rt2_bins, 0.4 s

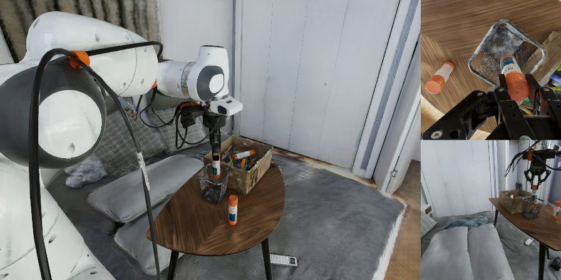R 510 60 186, 1 0 -100, 79 62 1, 28. Camera -55 -319 603, 72 51 -47, 57 -82 -2

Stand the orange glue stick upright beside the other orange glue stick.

0 128 128 135 128 128 128 255
